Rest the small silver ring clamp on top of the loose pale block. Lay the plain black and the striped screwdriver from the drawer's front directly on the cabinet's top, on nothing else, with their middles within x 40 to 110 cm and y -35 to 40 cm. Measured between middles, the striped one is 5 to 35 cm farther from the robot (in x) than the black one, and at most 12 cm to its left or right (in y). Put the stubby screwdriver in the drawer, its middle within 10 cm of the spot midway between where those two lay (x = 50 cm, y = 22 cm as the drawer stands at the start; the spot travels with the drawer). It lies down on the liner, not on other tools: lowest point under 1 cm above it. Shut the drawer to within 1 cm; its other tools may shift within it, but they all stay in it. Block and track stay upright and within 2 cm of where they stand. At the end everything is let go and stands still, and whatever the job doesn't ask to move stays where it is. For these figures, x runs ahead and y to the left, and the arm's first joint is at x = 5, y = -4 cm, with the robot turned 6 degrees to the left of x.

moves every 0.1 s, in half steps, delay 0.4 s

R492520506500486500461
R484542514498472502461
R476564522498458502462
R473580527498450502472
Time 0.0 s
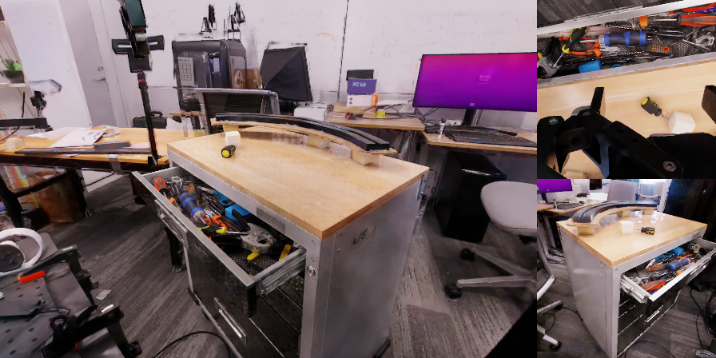C524 R427500408512599500450506587084e365426301

R471586529498446502480
R471586529498446502489
R471584529498444502500
R471582527500444502500
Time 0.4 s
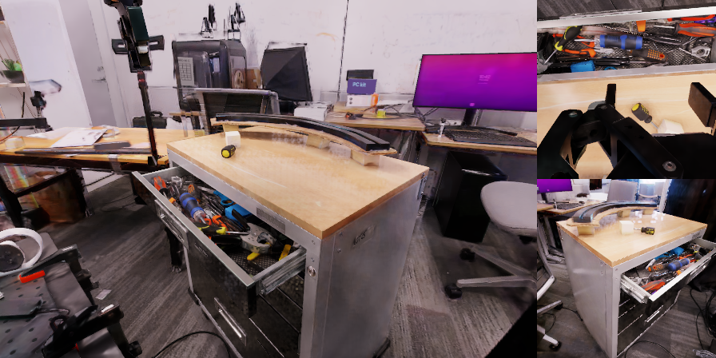C524 R425505410511599500440507580060e366426302

R471580527500444502500
R471580527500444502500
R471580529498444502500
R471582529498444502500
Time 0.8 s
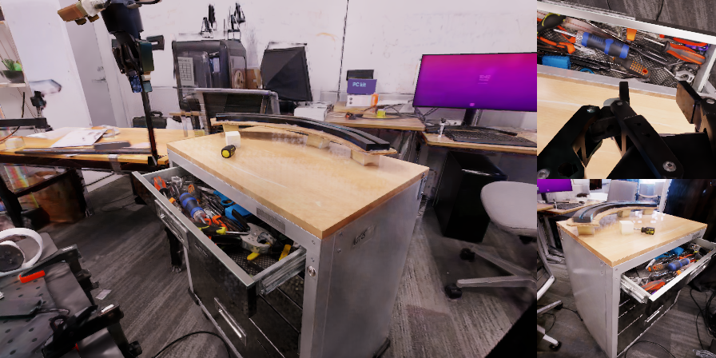C524 R420518414509600501421507561045e370426305

R473582529498442502500
R473582529500442502500
R475582531500442502500
R475582531500444502500
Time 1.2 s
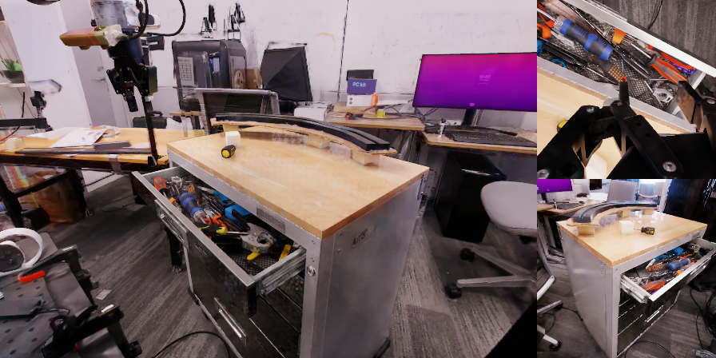C524 R415529418507600501407506537045e373426310

R475586531498444500500
R475588531498442500500
R475590529498442500500
R477590528500442500500
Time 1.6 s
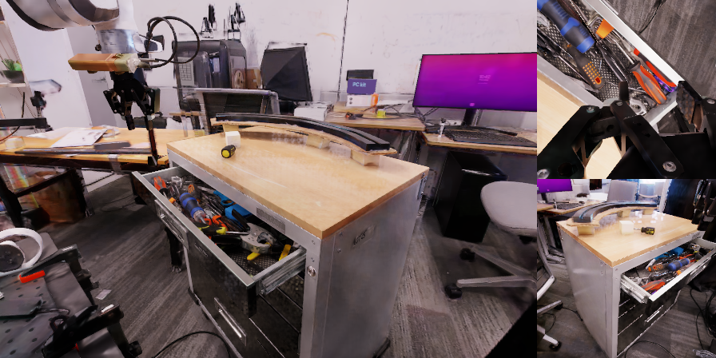C524 R410542422504600502401504510045e377427317

R483586526500442502500
R486584524500442502500
R490582520500444502500
R492578520500444502500
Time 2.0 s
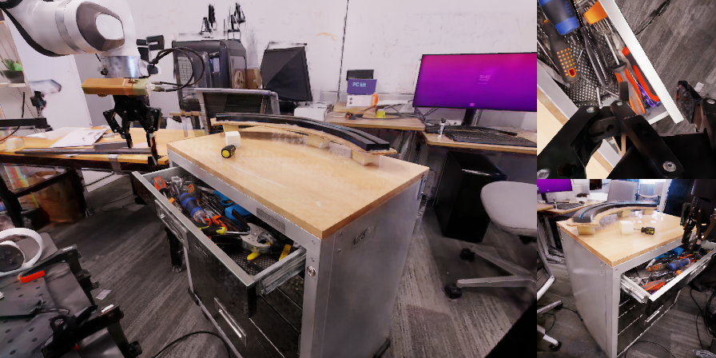C524 R406555426502600501402502482045e382429325

R496580518500452502500
R500580518500462500500
R502580518502476500500
R504582518502486500500
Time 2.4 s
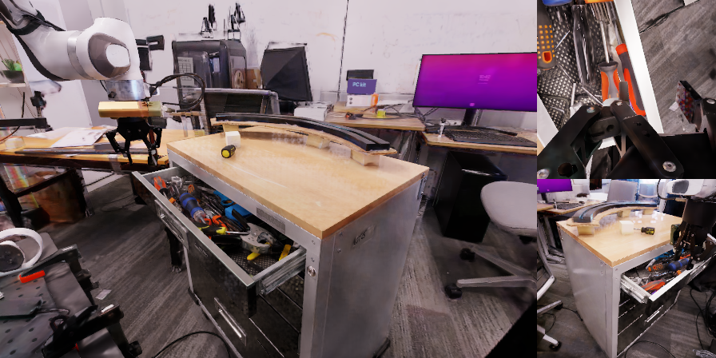C524 R403568427500600500410500456045e387432334

R508560516504492500500
R510538516504496500500
R504516510
R496502504
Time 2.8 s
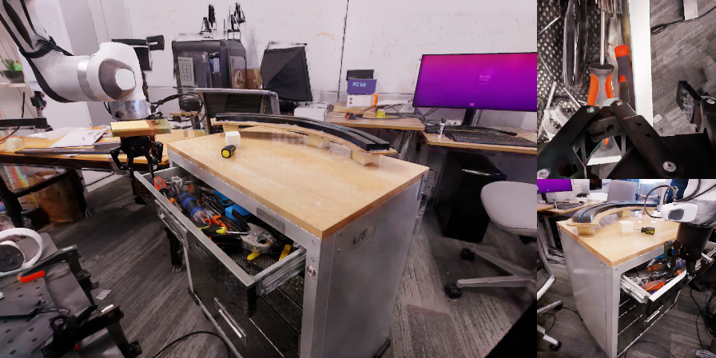C524 R402580427500600498419499442045e391437341

R480496488504496496500
R461496471504496496500
R445494455
R437490443
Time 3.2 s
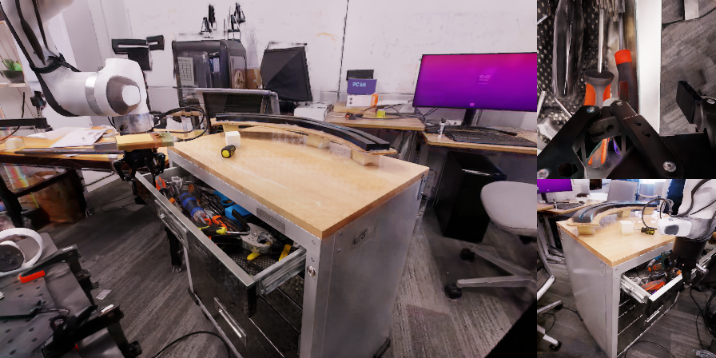C524 R402587428498600498420498441045e394440346

R425490430
R414488422
R420488426
R429488435
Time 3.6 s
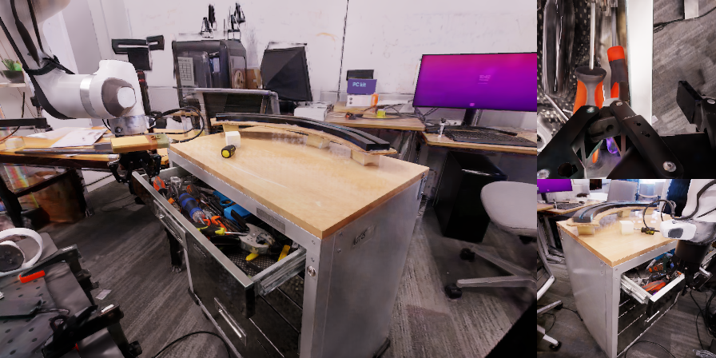C524 R399588426499600500420499439045e393440345

R451474455
R471460471
R492436492502502500500
R506416506
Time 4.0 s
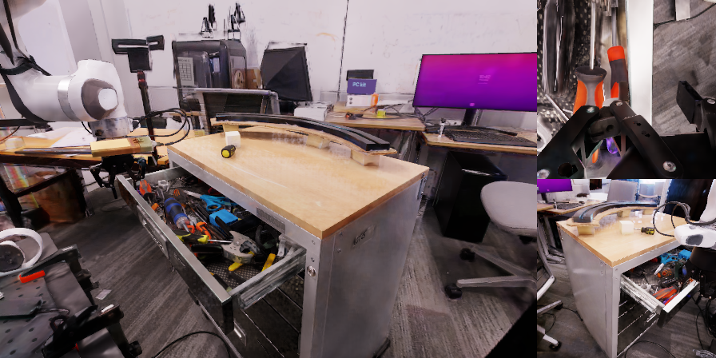C524 R391588420499600499421499439045e390437342

R525424528494506506500
R541440549490510512500
R543462559488510516500
R539492565486510520500
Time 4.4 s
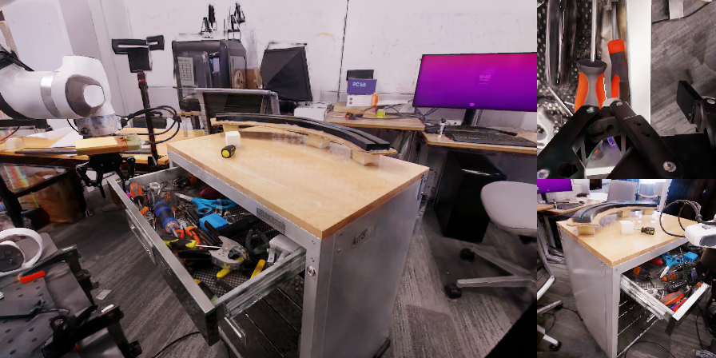C524 R385584416499600499420499440045e386435339

R529514563486510522500
R521526560486508522500
R517528552488506520500
R513522540490504516500
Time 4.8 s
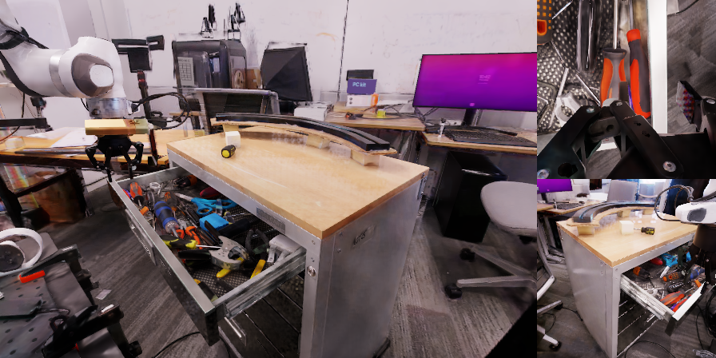C524 R391575422495600496417494444045e387434336

R509520530492504512500
R504516522494502510500
R502514518494502510500
R504512514496502510500
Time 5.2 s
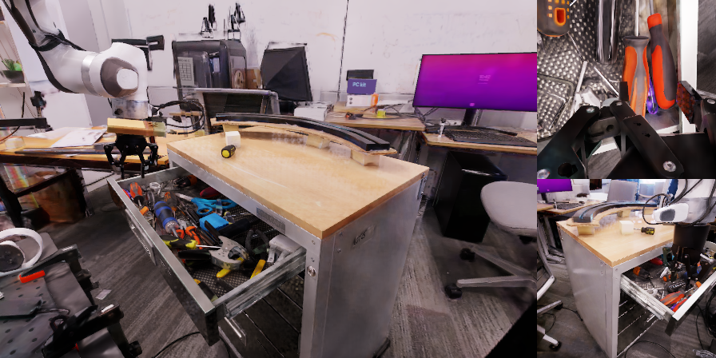C524 R394578429486599491415484449045e393439344

R506512514496502508500
R506514512496502508500
R504512510496500508500
R504506508496500506500
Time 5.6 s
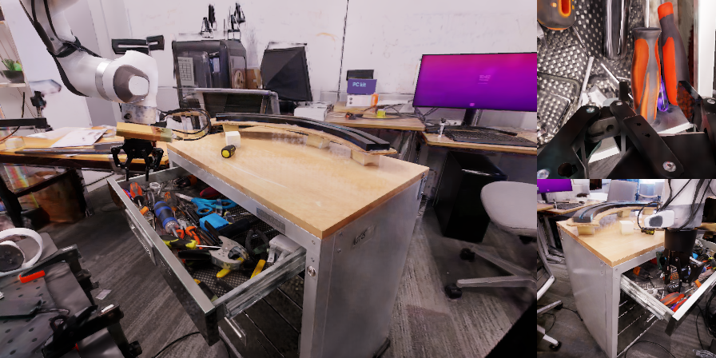C524 R395582432482598489415479452045e397442348

R504500506496498506500
R504496504
R504494502
R504494502
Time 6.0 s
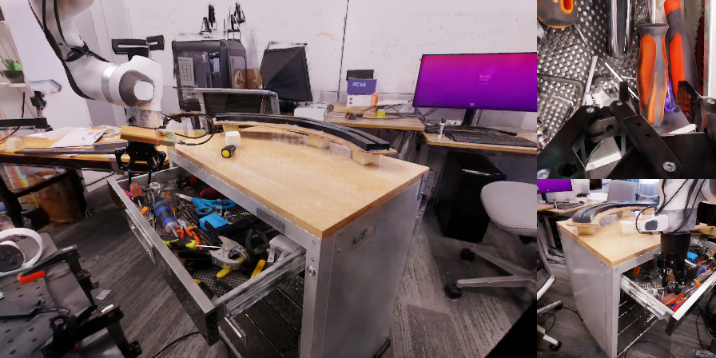C524 R395584433479597489415476453045e399445350

R502496502
R502498500
hold
hold
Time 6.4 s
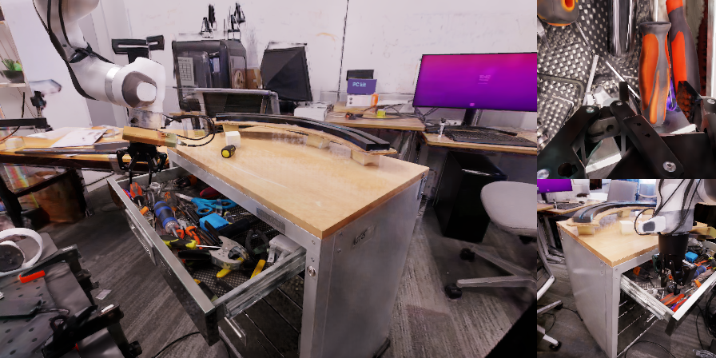C524 R395585434478597487415475453045e399446351

hold
hold
hold
hold
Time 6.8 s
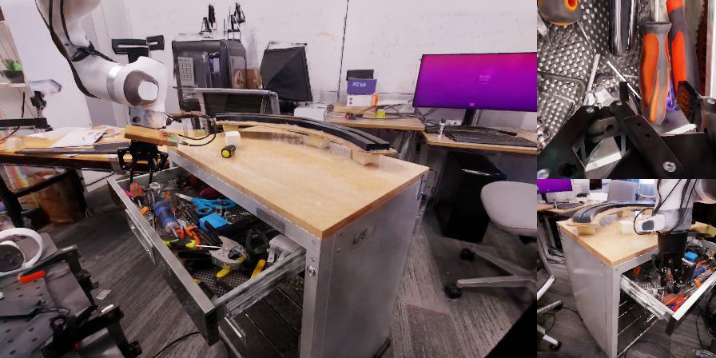C524 R396584434477596487416474453045e400446351

R492508498500492500500
R484516496500482500500
R482526496500484498500
R482532496500488498500
R486532498502492496500
R494526502502494496500
R498524506504496496500
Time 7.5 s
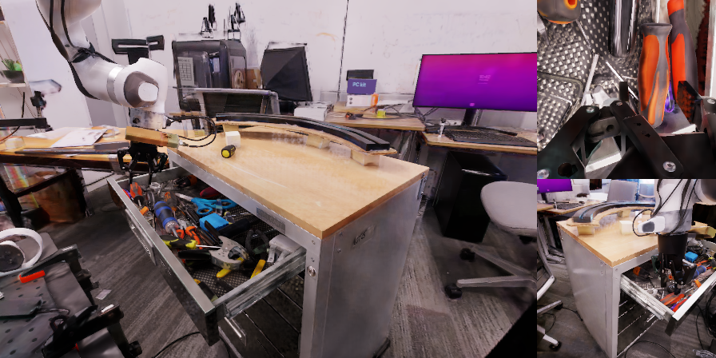C524 R395585434477596486418473450045e400446352

R500522508504498494500
R500524508506498494500
R498526508506498494500
R498524508506498494500
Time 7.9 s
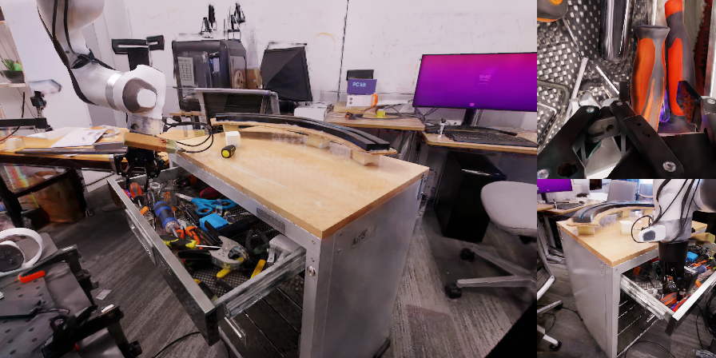C524 R392588432476596484420471448045e400448353

R500518506504498494500
R502512506504498494500
R502510506504498494500
R502510506504498494500
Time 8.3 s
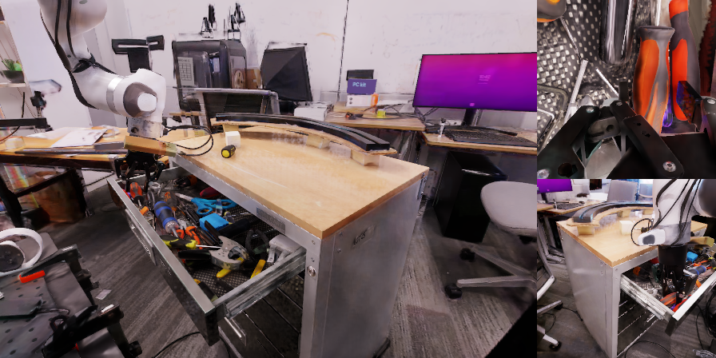C524 R392591432476596483420471448045e401449354

R502510506504498494500
R500510506504500494500
R500506502
R500504500
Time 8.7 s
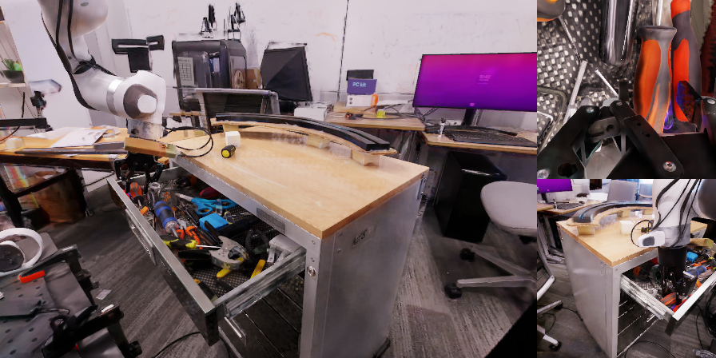C524 R392592432476596484420471447045e401449355

R500504498
R500504498
R500504498
R500502498
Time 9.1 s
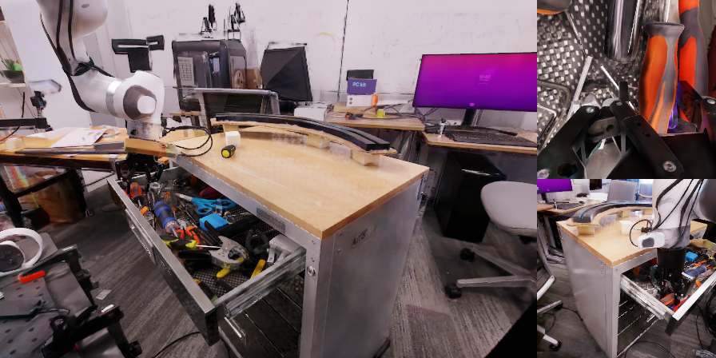C524 R392593433478596485420473446045e401450355

R500502496
R500502496
R500502496500500500460
R500502496500500500460
R498502494500500500460
R498504492500500500467
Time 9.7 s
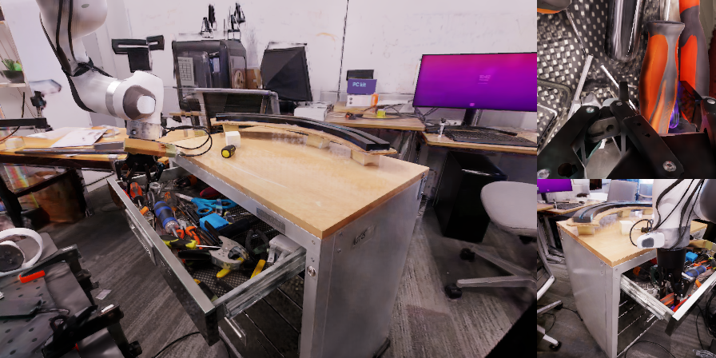C524 R392593433478596485420474446045e401450355

R498504492500500500468
R498502492500500500468
R498502492
R498502492
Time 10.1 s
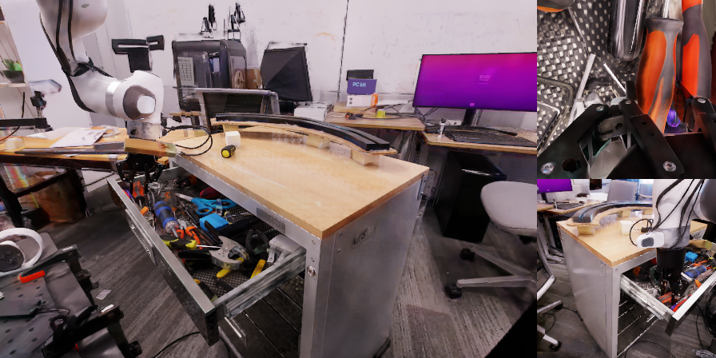C524 R392593434479597486420474446033e401450355

R498502492
R498502492
R498476492
R498450492
R504412492
R512376490
R534348483498500500490
R556336477500500498490
R581340472502498498490
R595350470502496498490
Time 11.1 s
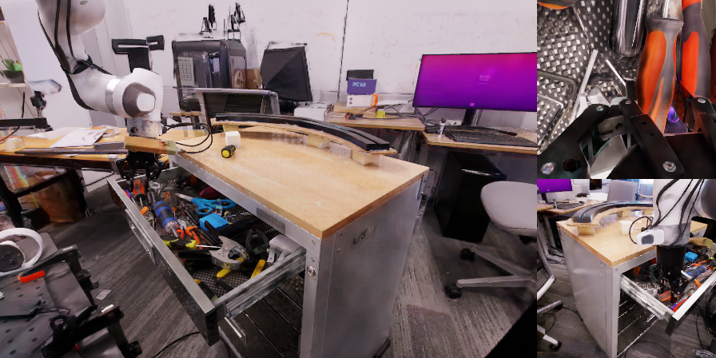C524 R393590435480597487420476446033e400448354

R607368468502494498490
R613380472504494498490
R608406476502494500490
R598424478502494500490
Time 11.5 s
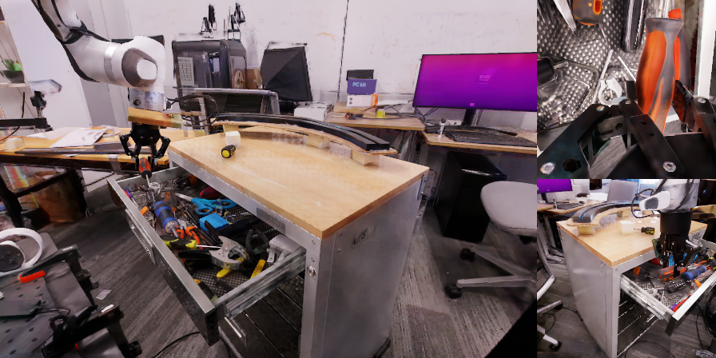C524 R401573435483598488418479446033e397441346

R590440480500494500490
R562454485500494500490
R564460485498494500490
R570464485498494500490
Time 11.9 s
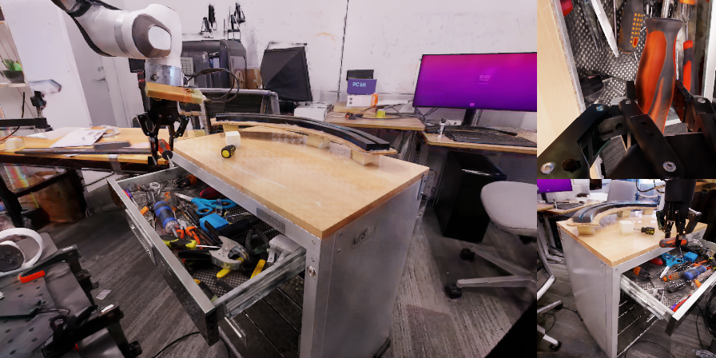C524 R421557432488599491418485445033e396436337

R584466484500492500490
R570470487500494500490
R574478489498494500490
R578482490498494500490
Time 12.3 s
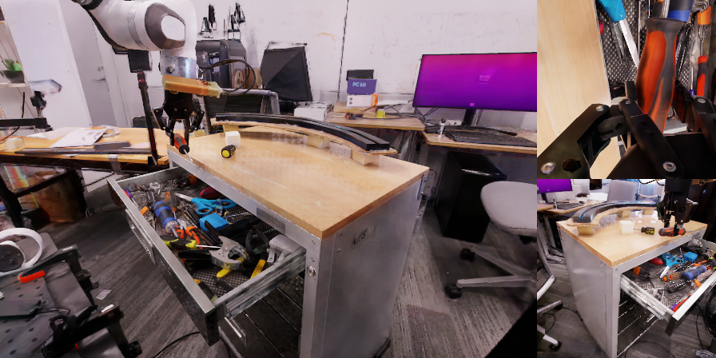C524 R432553430490599493418488445033e397435335

R588486494500492500490
R572486495500494502490
R578486494500494502490
R582486496500494502490
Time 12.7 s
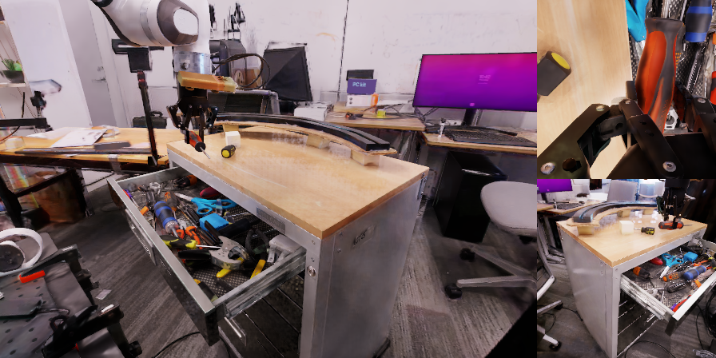C524 R444551428493600495418491444033e400436335

R592486496502494500490
R574486498500494502490
R578488496500494500490
R582488498500494500490
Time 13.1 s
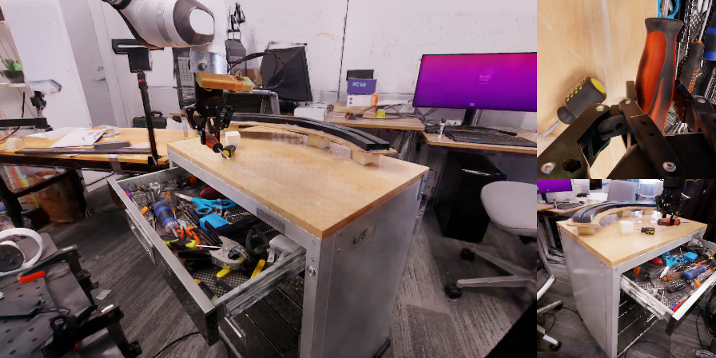C524 R455551427494600496418493443033e403438336

R592486496502494500490
R576486498502494502490
R580488496502494500490
R584488496502494500490
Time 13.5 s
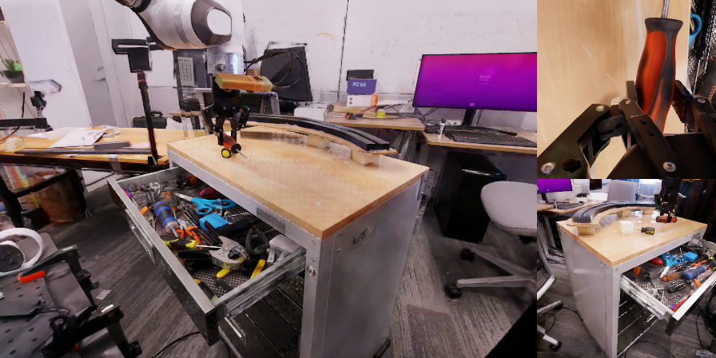C524 R467552426496600497418495442033e408440337

R594490498502494500490
R576488498502494500490
R568504499
R556516499
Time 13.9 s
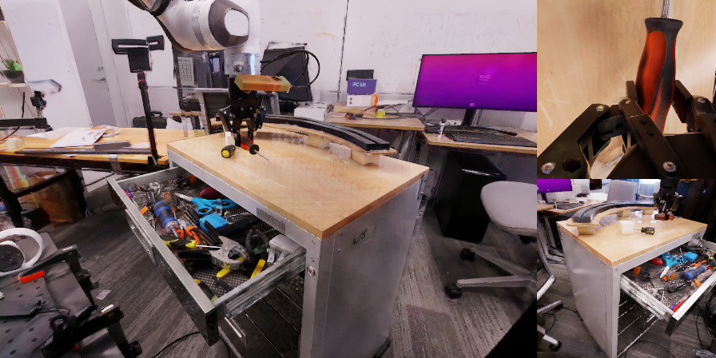C524 R479552425499600498419498442033e412443338

R550522501500494502490
R546522501
R538512503
R528508505
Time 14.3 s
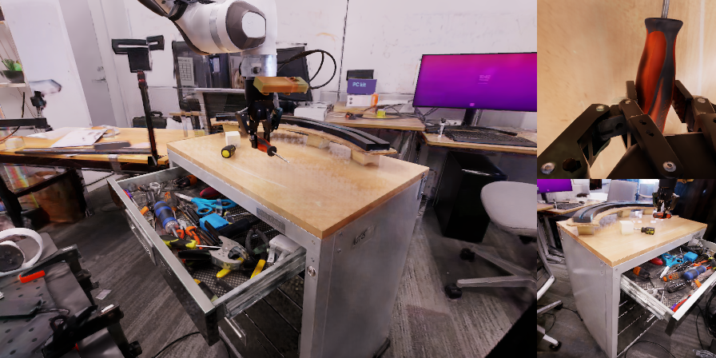C524 R490553424500600499419500441033e417447339

R522506506
R516504504
R516504502
R516504502
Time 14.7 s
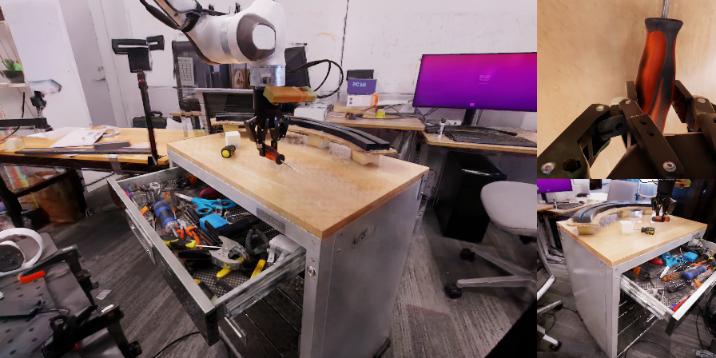C524 R494559424500600498419499441033e420450341

R516504502
R516502502
R514498502
R514496500
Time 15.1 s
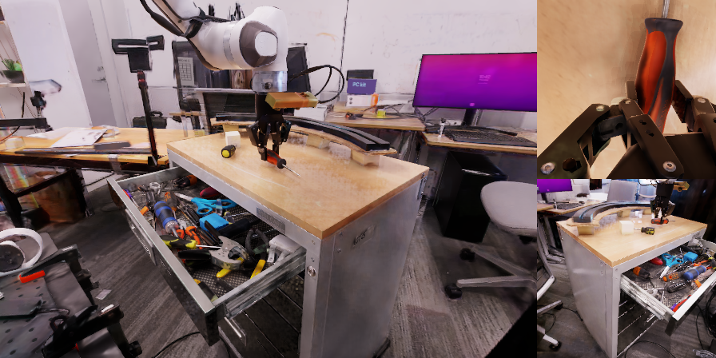C524 R495562424500600498420499441033e422452342

R512496500
R512496500
R512496500
R512496500
R512496500
R508494502
R502494502
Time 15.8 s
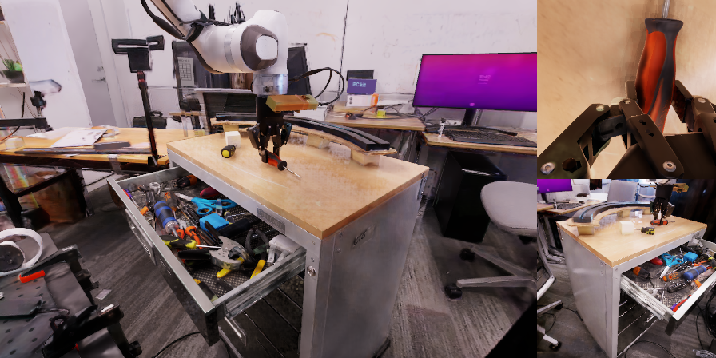C524 R496563424500600498420499440033e422453342

R496494504
R492494504
R492494502
R492496500
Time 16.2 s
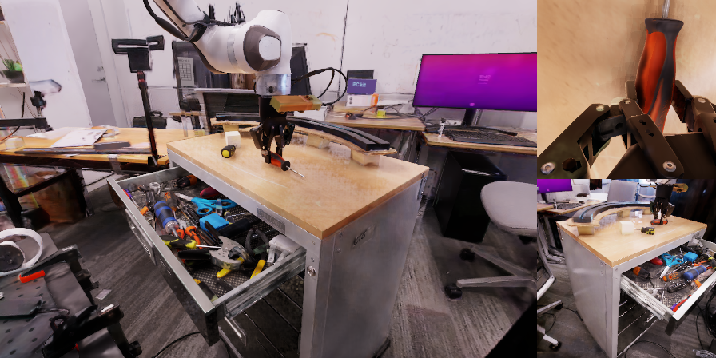C524 R498563424500600499421500439033e423453342

R494496498
R496498496
R496498496
R496498496
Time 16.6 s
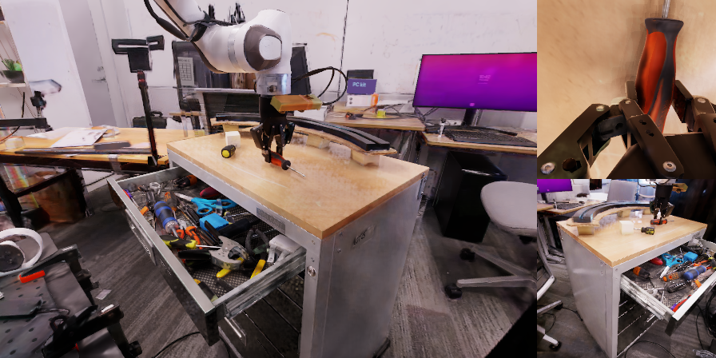C524 R498563425500600500421500439033e423454342

R496496498
R496496500
R498496500
hold
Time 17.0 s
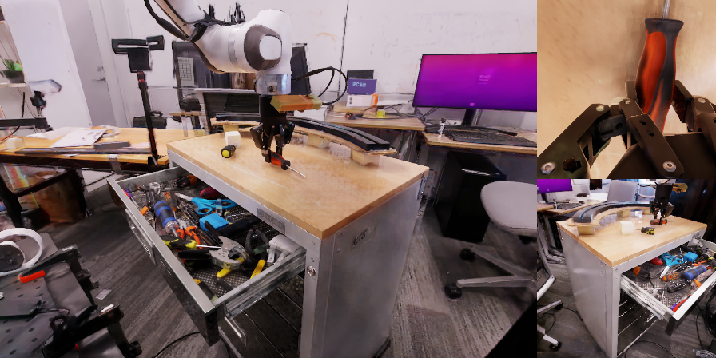C524 R498563425500600499421500439033e423454342

hold
hold
R500500498500500498517
R500500498500500498517
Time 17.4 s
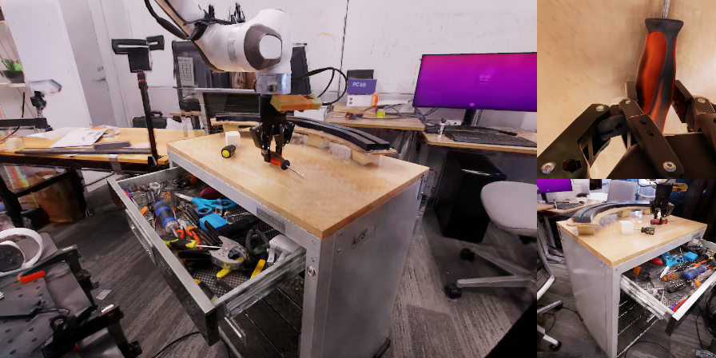C524 R497563425499600499421499439033e423454342

R500500498500500498517
R500500498500500498510
hold
R498502498
R498504498
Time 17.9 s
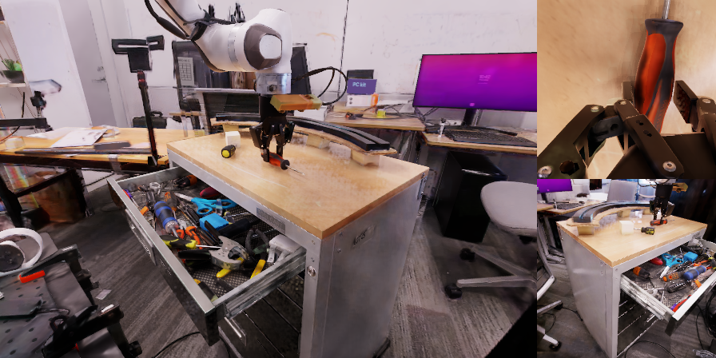C524 R497563425499600499421499439044e423454342

R498504498
R498504498
R498502498
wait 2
R498474504
R496450508
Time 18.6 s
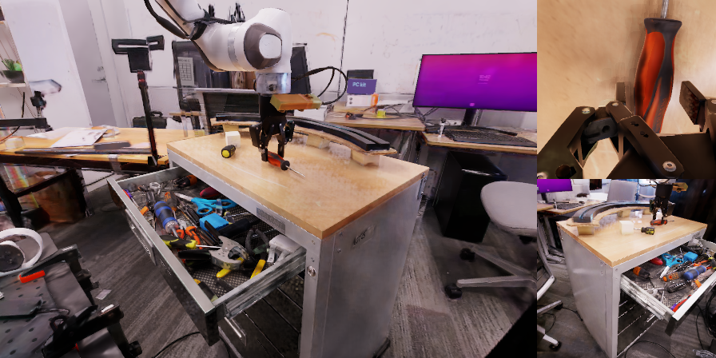C524 R497562425499600499421499439050e423453342

R482424510500502500493
R468408511500502502493
R438426505498504504494
R416452500496508508500
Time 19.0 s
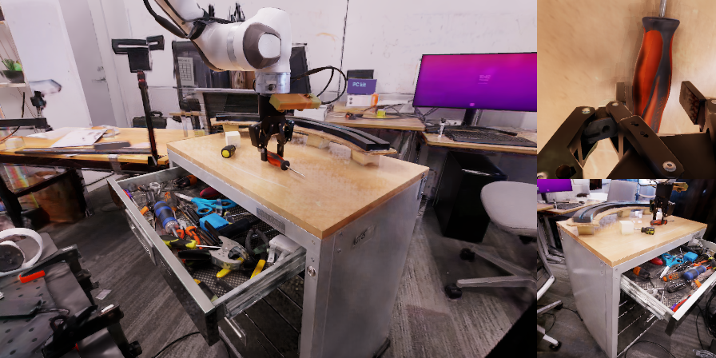C524 R497561425500600500421500439050e423453341

R410478494496508508500
R402496488494508510500
R400504484496510510500
R396506484496510510500
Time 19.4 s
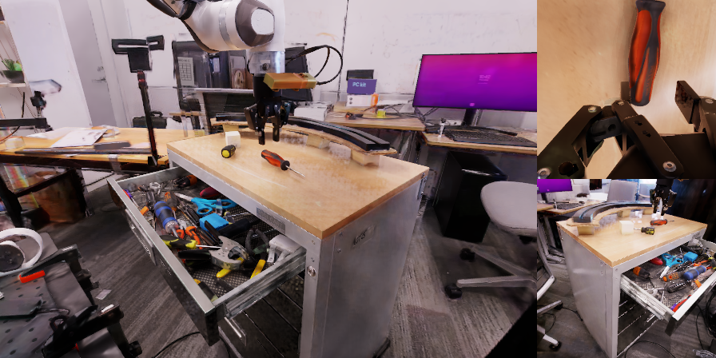C524 R493550427502600501420502439043e418448340

R424502488498508506500
R424500490500508506500
R420498494500508504500
R410500496500510506500
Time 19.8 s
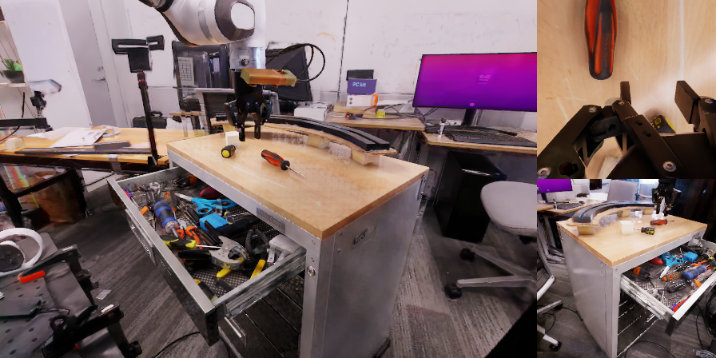C524 R480549427499600498418498442042e413443338

R430500499502508504500
R426498500502508504500
R422500498502508504500
R410500498502508506500
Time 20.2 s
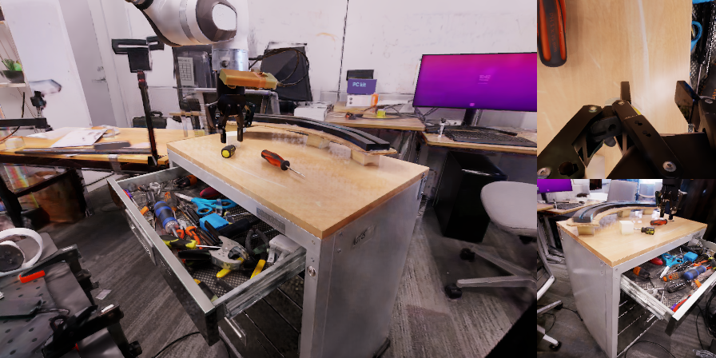C524 R468550425496600496417494445042e408440336

R430498499502506504500
R428496499502508504500
R424496502502508504500
R412498502502510504500
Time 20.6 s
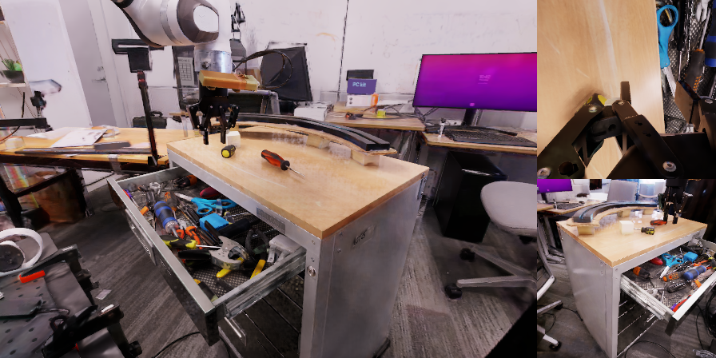C524 R456551424494600495415492448042e403437334

R432496503502508504500
R428500503502508504500
R424502504502508504500
R412506504502510506500
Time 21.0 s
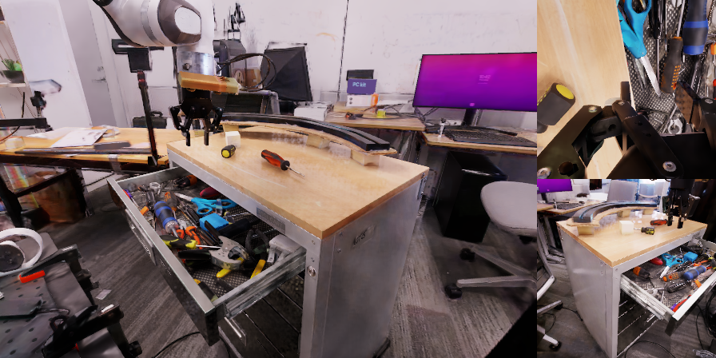C524 R445551423492600494414490451042e398434332

R432502505502508504500
R434514505502506504500
R436526505502506504500
R428540505502508504500
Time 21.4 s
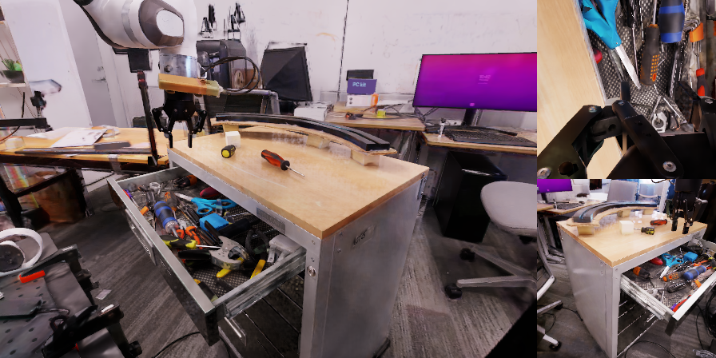C524 R433553422490599493412488454042e394432330

R444530507502506504500
R452544509504504504500
R462556513504504502500
R462572513
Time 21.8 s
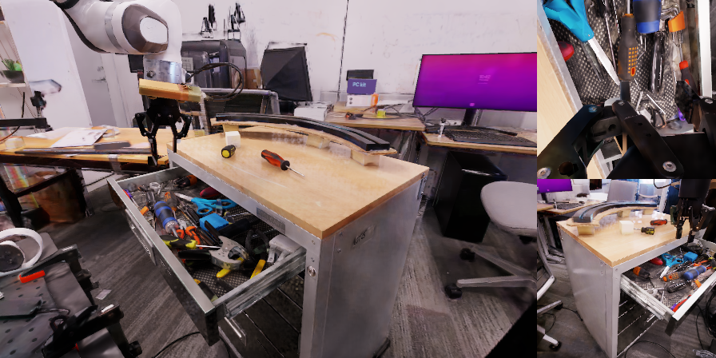C524 R423556421489599492411487456042e391432330

R470560517
R476564518
R484562522
R488562522
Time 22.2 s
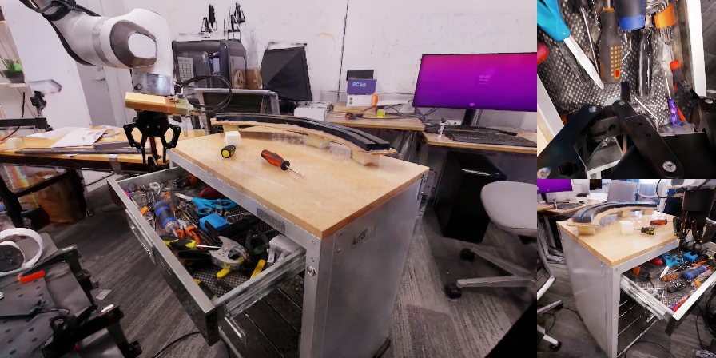C524 R416563419489599493410487458042e391432331

R490558522
R492550522
R496540522
R498532522
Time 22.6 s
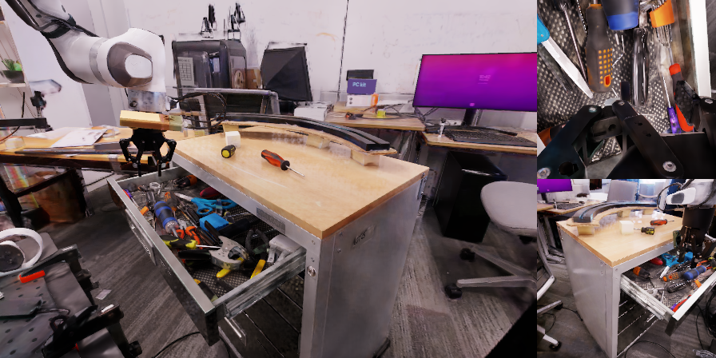C524 R412573418488599493410486459042e393434334

R500528522
R500526522
R500526520
R502526520
